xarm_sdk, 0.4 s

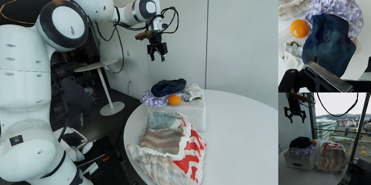R 637 221 426, 0 2 -100, -11 99 2, 88. Camera 205 -387 557, 36 84 -40, 86 -46 -20
arm.set_servo_cartesian([637.4, 221.1, 425.7, 178.7, 0.0, -173.6])
arm.set_gripper_position(850)

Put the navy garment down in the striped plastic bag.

arm.set_servo_cartesian([653.5, 228.8, 430.1, 180.1, 0.0, -174.6])
